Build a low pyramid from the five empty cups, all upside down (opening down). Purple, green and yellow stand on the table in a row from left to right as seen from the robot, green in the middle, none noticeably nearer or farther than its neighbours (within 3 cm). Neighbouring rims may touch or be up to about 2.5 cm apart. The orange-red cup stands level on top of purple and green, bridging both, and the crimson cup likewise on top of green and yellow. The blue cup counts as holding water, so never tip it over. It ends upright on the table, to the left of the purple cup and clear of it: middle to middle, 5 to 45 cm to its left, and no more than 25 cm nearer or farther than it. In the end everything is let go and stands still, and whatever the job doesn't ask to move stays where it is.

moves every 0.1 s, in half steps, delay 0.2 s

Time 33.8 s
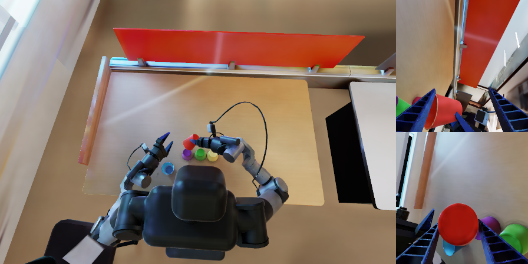C571 R493784336434562543575559531059e588748265 L463778340547524585490406533087e401749221

R492534460541474445490
R488538465535476452490
R495540476526482464490
R495536482517488477490
R500528494509496487490
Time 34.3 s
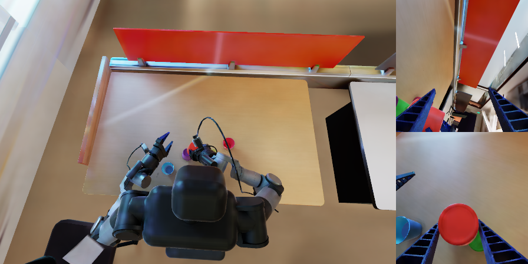C571 R492793327454570554580506560059e583750267 L462778340546524585490406532087e401749221

R500522494
R502512498
R502506498
hold
hold
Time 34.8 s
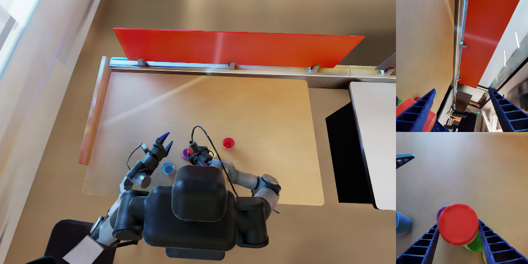C571 R492797326457570556579499561059e582752266 L462778340546524585490406532087e401749221

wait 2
R502510500
R504520500
R504520500
R504512500
R502506500500500500515
R502504500500500500515
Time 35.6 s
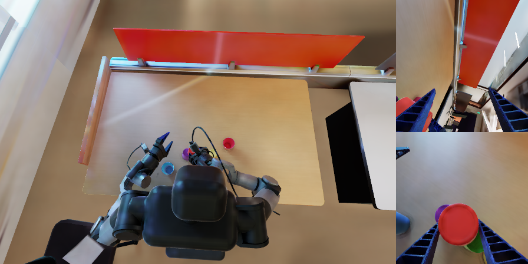C571 R493800326457570556579499561059e582752265 L462778340546524585490406532087e401749221

R504484500500500498514
R506462500
R528422504
R556398507
R597430514500512500500
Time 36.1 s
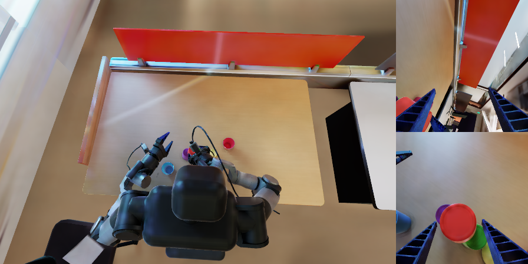C571 R494795326457571556579499561073e584751265 L462778340546524585490406532087e401749221

R627478514496524500500
R639528508490540497515
R633548510488550495515e524506430
R625570509486554495524e502520438
R623580513486558497517
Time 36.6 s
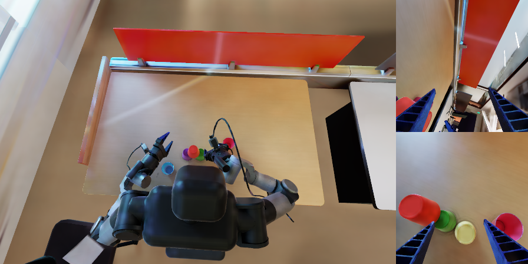C571 R522788329471574560590501543082e598743259 L462778340546524585490406532087e401749221

R601578512488548497510
R583570513490540495500
R549550513492528496500
R527534510494518498500
R511514509498508500500
